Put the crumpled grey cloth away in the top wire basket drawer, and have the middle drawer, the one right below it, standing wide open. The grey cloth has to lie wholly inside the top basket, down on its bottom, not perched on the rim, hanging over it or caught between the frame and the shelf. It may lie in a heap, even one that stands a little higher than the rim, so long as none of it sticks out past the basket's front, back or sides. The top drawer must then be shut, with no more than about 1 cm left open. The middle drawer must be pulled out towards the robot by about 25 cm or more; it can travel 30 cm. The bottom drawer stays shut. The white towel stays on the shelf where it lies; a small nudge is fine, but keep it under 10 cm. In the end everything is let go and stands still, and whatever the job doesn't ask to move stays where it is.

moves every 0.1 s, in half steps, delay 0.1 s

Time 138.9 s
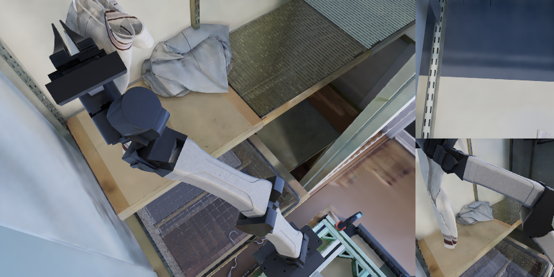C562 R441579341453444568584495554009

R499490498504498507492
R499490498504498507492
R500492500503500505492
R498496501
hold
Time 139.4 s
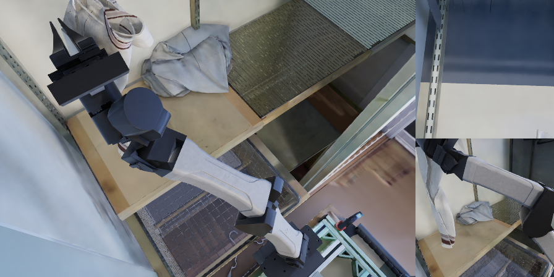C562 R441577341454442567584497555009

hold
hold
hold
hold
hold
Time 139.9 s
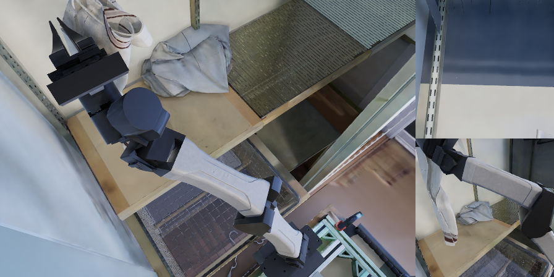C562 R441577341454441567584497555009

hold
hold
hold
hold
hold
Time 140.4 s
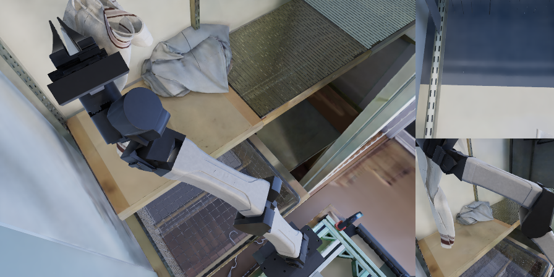C562 R441577341454441567584497555009

hold
hold
hold
hold
hold
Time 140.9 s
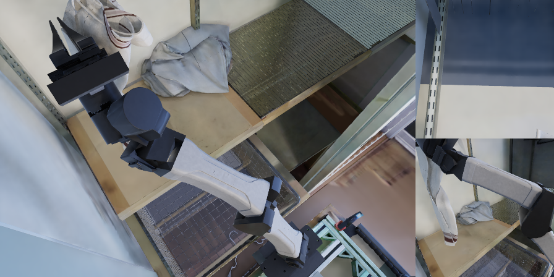C562 R441577341454441567584497555009

hold
hold
hold
hold
hold
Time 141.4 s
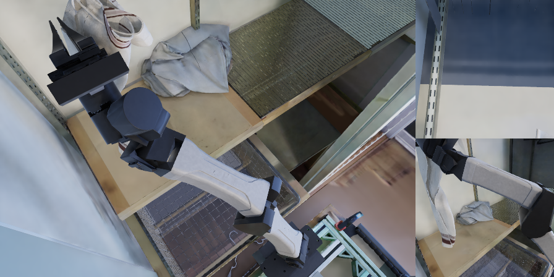C562 R441577341454441567584497555009

hold
hold
hold
hold
hold
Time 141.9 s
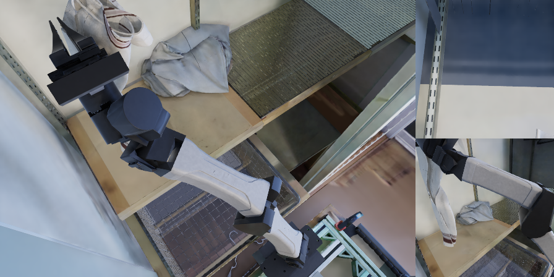C562 R441577341454441567584497555008

hold
hold
hold
hold
hold
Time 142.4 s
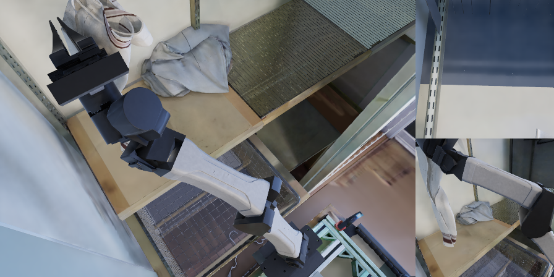C562 R441577341454441567584497555008

hold
hold
hold
hold
hold
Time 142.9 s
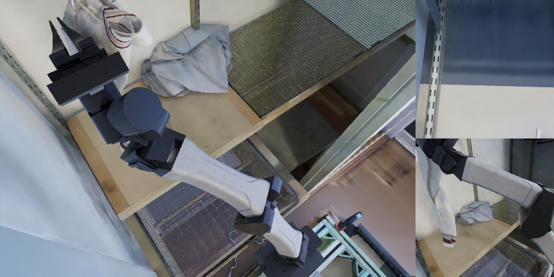C562 R441577341454441567584497555008

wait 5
R482512490497494499492
R467522481493490497492
R450534473492486495492
R439542467490482492492
R444554471485484491492
R456560478482490490492
R479564497482498490492
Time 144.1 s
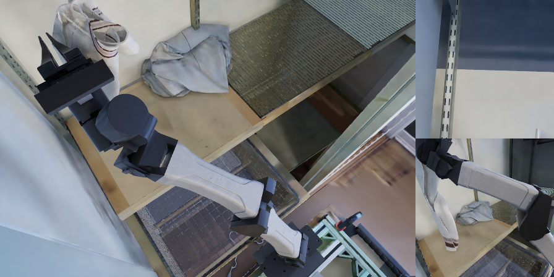C562 R434584339448447567580496559008

R496568509478506488492
R528556522479510492492
R555536532480514498492
R576524538479516501492
R588512551482520504492
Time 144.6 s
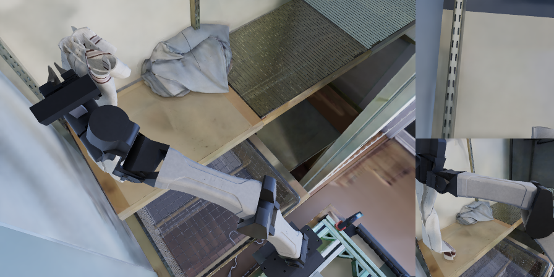C562 R430605343444465575582491557008

R590516557482520504492
R583528557482520502492
R577546555480516498492
R573560556477514498492
R574564558476512496492
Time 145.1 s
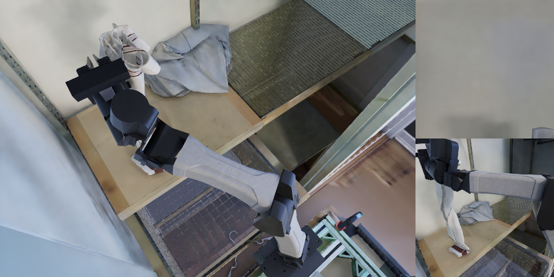C562 R442612356452474584588493548008

R577562558477512498492
R576558556477512498492
R572558551480510498492
R569558546480508498492
R568562545480506498492
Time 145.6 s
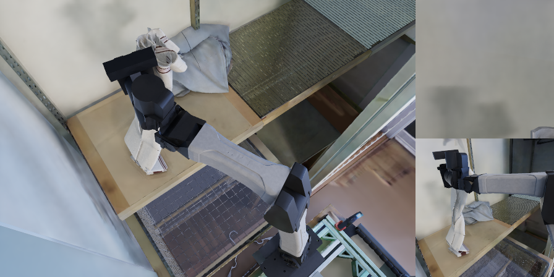C562 R457630372462490592592494538008

R569562542480506498492
R570562541481506500492
R570564536481506500492
R569564535482506502492
R566564534482508502492
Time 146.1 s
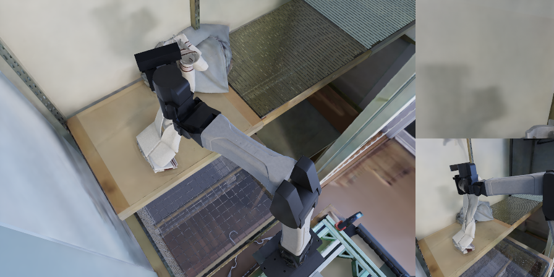C562 R470647384469504595595494532008

R566564534482508502492
R559556529485506502492
R552554526485506502492
R538544516487502501492
R526536507489502502492
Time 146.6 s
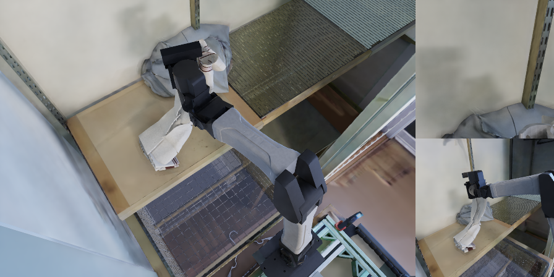C562 R481658393475513596596495526008

R512528500493500500492
R505524492493498500492
R502520492
R505520492
R505520492
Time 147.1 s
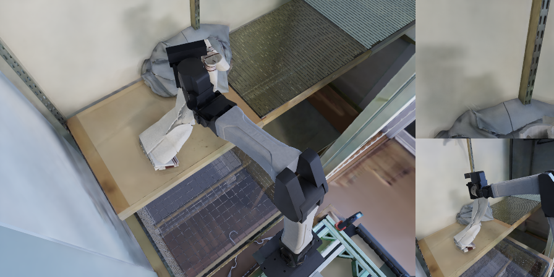C562 R483659394474514596596496526008

R505518492
R506514494
R506502494
R505494497
R503490498
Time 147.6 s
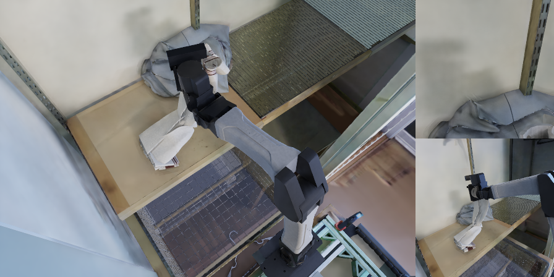C562 R483663393474518595596496527008

R503488498
R502488496
R503488498
R502488499
R500490500
R500496500
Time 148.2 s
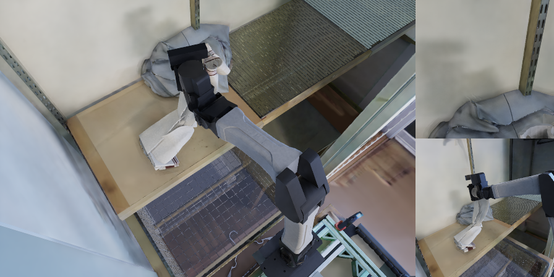C562 R483662393474517595596497527008

hold
hold
R475462478509496504492
R451428455518490505492
R429394436524486508492
R413368422531482511492
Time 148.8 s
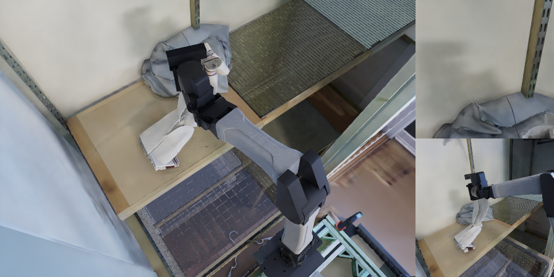C562 R479658389471515594595496530008

R413354425533482515492
R423348430536486515492
R432354434534488516492
R433362431533488515492
R434370428531488516492
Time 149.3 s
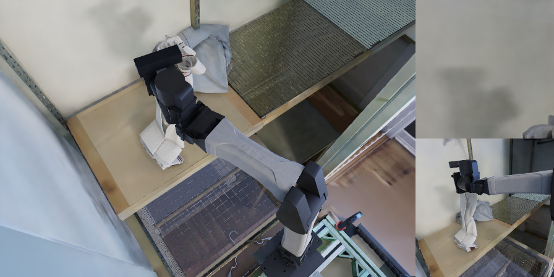C562 R462636373457496590590497543008

R435376427529490517492
R433386427528490518492
R429398429527490516492
R424412432525488513492
R418424433524488511492
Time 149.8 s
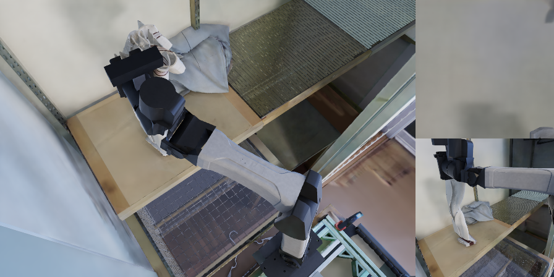C562 R450611357449475583585500552008

R418430433522488510492
R418428429524488511492
R428432434524488511492
R439438441522488512492
R450450451522490512492
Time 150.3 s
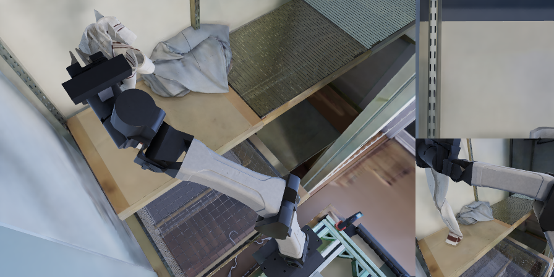C562 R438595343445461573580499560008

R454456456520488513492
R452460454520486513493
R450458451520484513493
R453462452520484513493
R457466454519484512493
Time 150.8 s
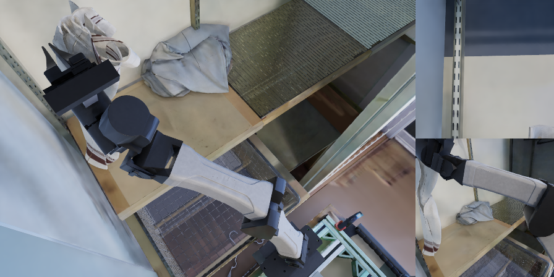C562 R433585336444449565576499565008

R462478462515488509493
R465486470513490506493
R467498478509494504493
R468508482507494500493
R468516487505496497493
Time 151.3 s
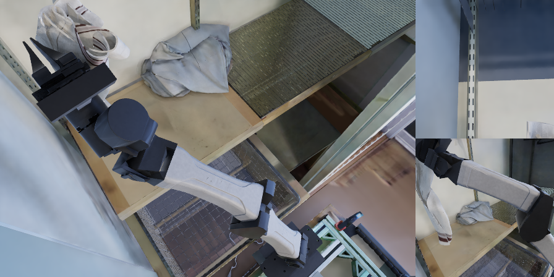C562 R432579333445442560573500568008

R468520487505496497493
R468520487503496498493
R468520487503496498493
R470518490
R476516496
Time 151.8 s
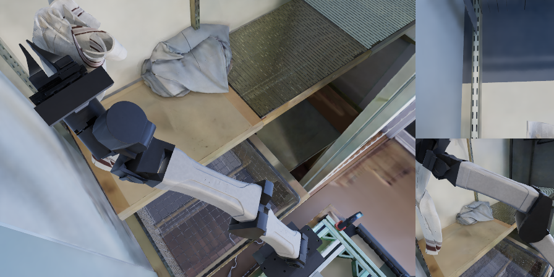C562 R429581331443442558572498569008

R490506499
R507492500
R518478498
R519478497
R518480498
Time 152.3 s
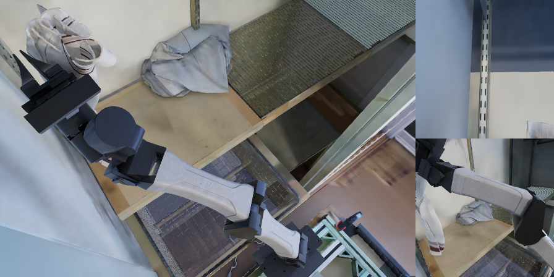C562 R426584331441443558572497569008

R515484498
R513486499
R513486499
R513486499
R512488500
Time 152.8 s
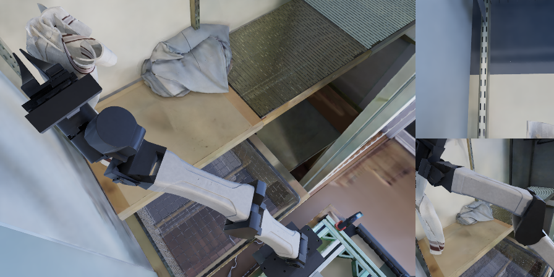C562 R426584331442442558572497569008

R511488498
R506494499
hold
R497504502
R495506503
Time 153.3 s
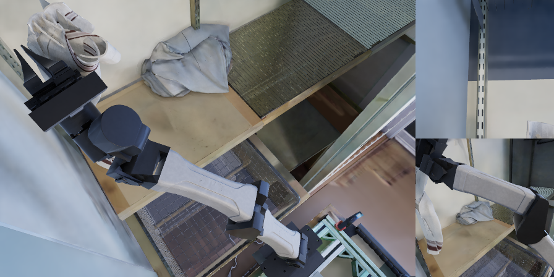C562 R428581331443441557572498569008

R494506501
R494508501
R492510503
R490514504
R490514504
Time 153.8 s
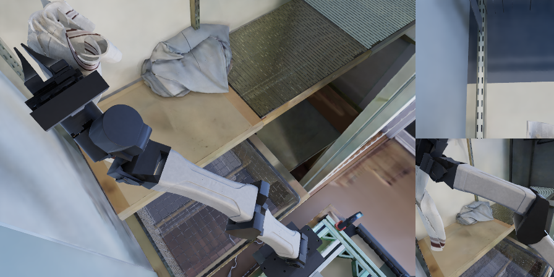C562 R429580330443441557572498569008

R490512504
R490512504
R489512502
R489512502
R492512503
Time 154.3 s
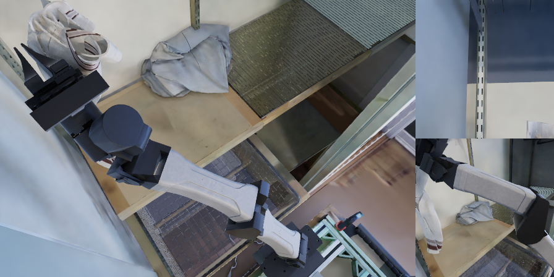C562 R429580330443441557572498569007

R492512503
R492512503
R494508501
R497506502
R497504502
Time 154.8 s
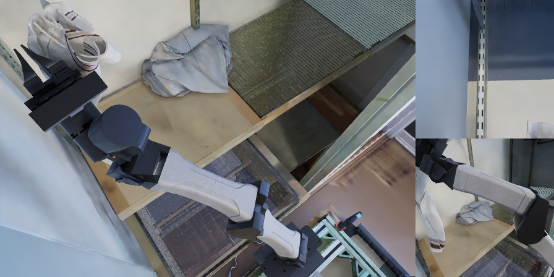C562 R428581331443441557572498569007

R496504500
R497504499
R498504501
R497504502
hold
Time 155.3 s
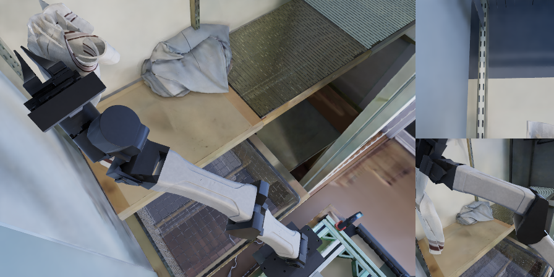C562 R427582331442442557572497569007

R502494499
R504494500
R504494500
R503496501
R502496499
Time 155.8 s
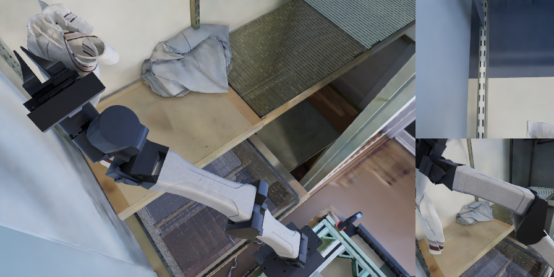C562 R427582331442442557572497569007

R503496498
hold
hold
hold
R499516503498500497493
R498532504494500494493
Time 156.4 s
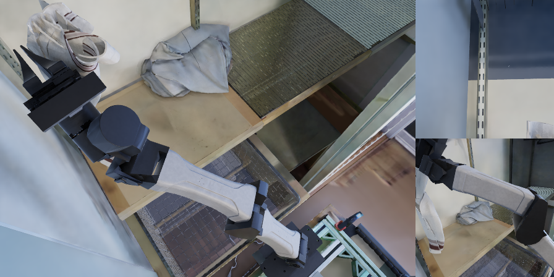C562 R427583331442442557572497569007

R501540509489502490493
R516524507490504495493
R548500520487510499493
R571492534485514498493
R596498563483520496493
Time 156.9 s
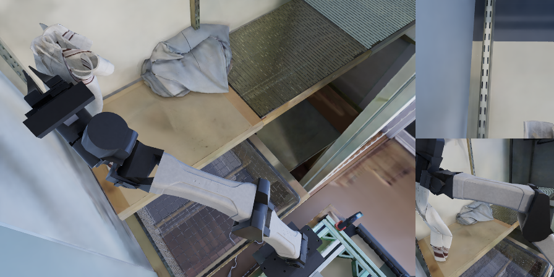C562 R424597334437454563573494568007

R615510593481526493493
R622528612479530489493
R619542614479530489493
R606564601476524489493
R593582588475520487493
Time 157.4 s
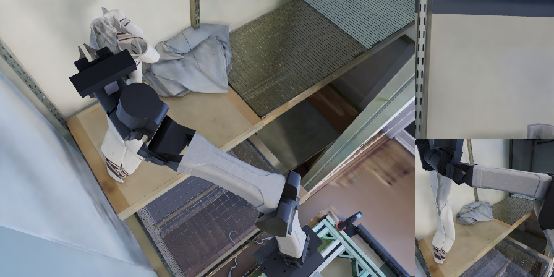C562 R445603355448467579584496554007

R582594574475518487493
R576600565476516489493
R571602557475516490493
R570602551474518493493
R570598548475516494493
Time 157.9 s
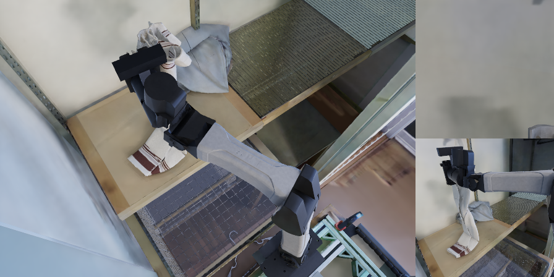C562 R458628371456487589590494544007

R572598547475516494493
R579598550473516495493
R580600552472518494493
R581600551472516494493
R582600548472514494493
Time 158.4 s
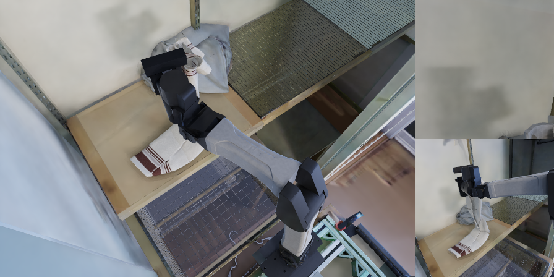C562 R472650383468505595595495532007

R572590543476512496493
R562584534479510497493
R542566521485504498493
R526554512486498497493
R512538504491496496493
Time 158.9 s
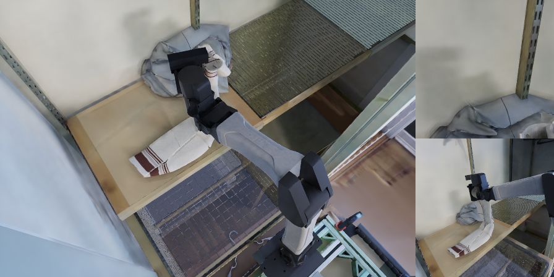C562 R485663391476515596597497524007

R504526500493496497493
R501524497493498497493
R501524497493498497493
R501522497493498497493
R501522497493498497493
R503522498495498496493
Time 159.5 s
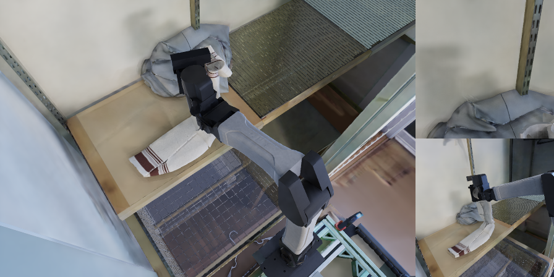C562 R485663391475516596597498525007

R503520498
R504514500
R503504501
R502496503
R501496502
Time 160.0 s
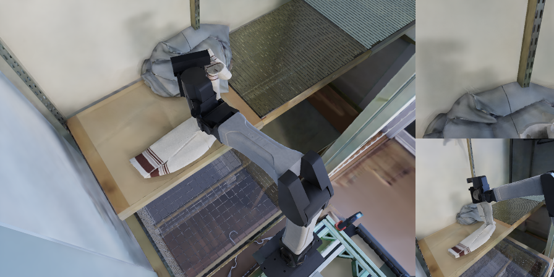C562 R485666391475518595596497526007

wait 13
R525518517492504514493
R552538534485508526493
R575560548480510536493
R583574549476512541493
R570572541475510544493
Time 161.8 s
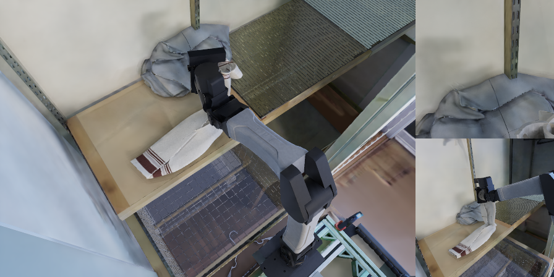C562 R498673398480524595598510518007

R556568536478506547493
R548570531478506544493
R550578530477508543493
R553582528475510539493
R555582527475510539493
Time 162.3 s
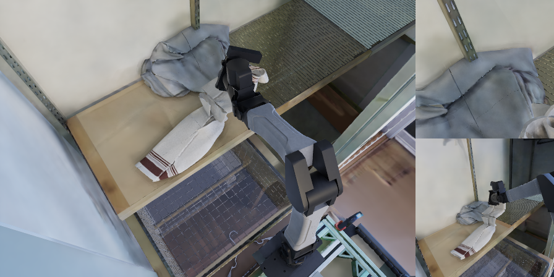C562 R512684405482531593594533507007

R554580525477510538493
R552580522476510537493
R543576516478510533493
R534572512479508530493
R529570508481508526493
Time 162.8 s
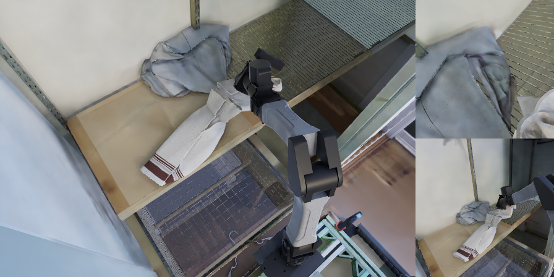C562 R527699411485542589585552490007

R529570508481508526493
R529564508482508523493
R528558506483508522493
R518542505487506517493
R509530504491504513493
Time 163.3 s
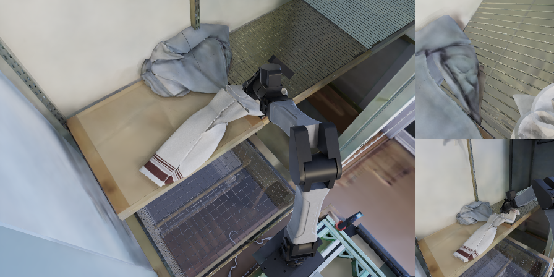C562 R534709413485549586577560479007

R498516501495502510493
R494508501497500507493
R494506501
R494506501
R496506500
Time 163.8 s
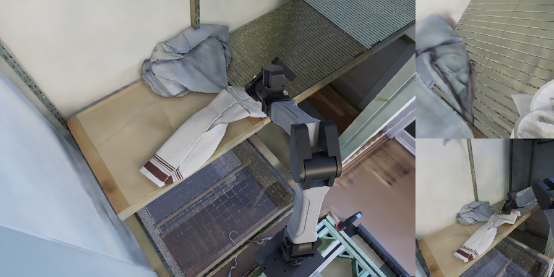C562 R535711413484551585575562477007

R496506500
R497506502
R497504502
hold
R499496503
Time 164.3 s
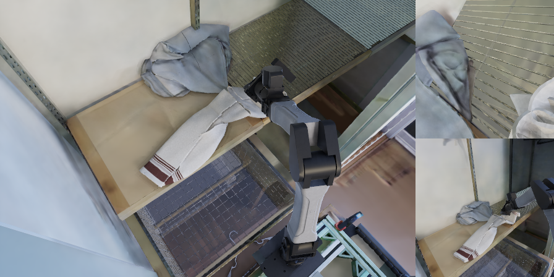C562 R535713413484552584574562476007

R499494503
R499494503
R499496503
hold
hold
hold
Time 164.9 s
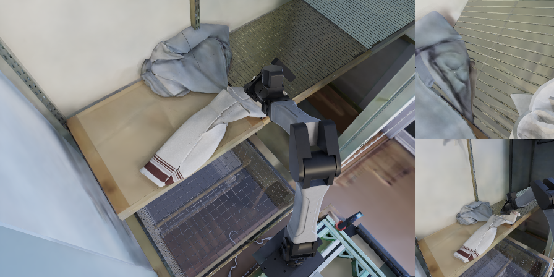C562 R535712413484551584574563476007

hold
R496512505493492485493
R494524509486484471493
R491536508481476458493
R492550498475472452493
R490562488470468448493
R488570481466466446493
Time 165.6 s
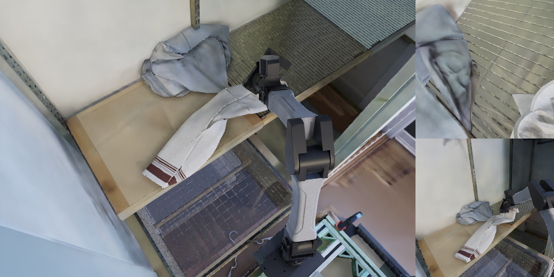C562 R534713420483558580586548483007

R496562474471474457537
R503550467476484470537
R505542464481492481532
R507532474487496487510
R505524482491498489500
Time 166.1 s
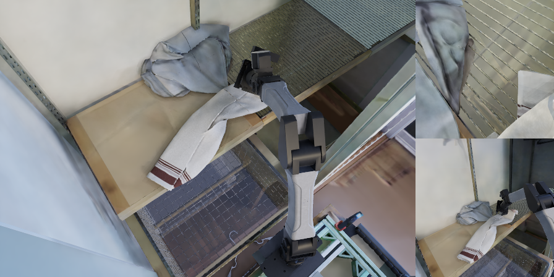C562 R532718418484567572594533490044

R505520485492500491500
R501518487494500494500
R499514491
R501496483496500498507
R505480473497500499507
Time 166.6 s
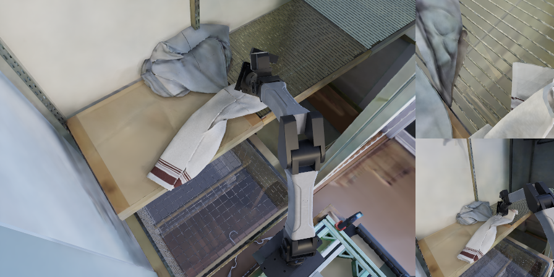C562 R533720417486570571595530489045

R507450458497500499505
R512420443
R511380434501486487500
R512354436505472473500
R509352450506464468500
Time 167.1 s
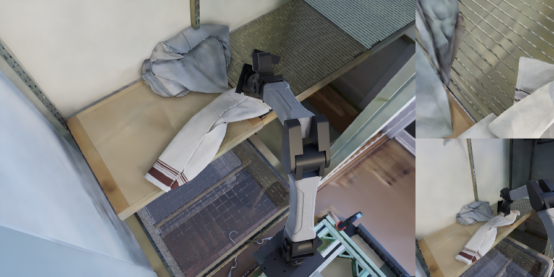C562 R535714409488574566596525491052

R506360461507462465500
R505400473506474475500
R507440474502484485500
R510466478500492493500
R508470486
